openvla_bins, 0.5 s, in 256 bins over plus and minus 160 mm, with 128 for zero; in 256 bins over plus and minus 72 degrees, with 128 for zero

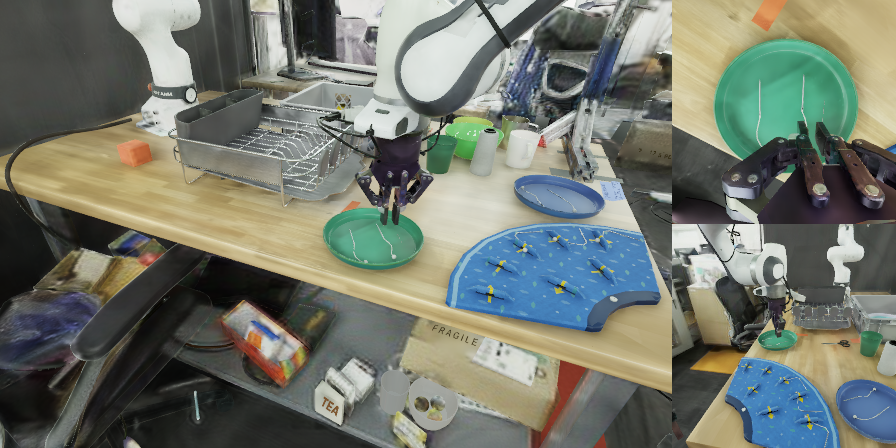R 97 -14 683, -2 85 53, 99 -7 14, 16. Camera 414, 2 -84 -54

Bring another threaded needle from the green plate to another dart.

128 130 129 128 128 128 46
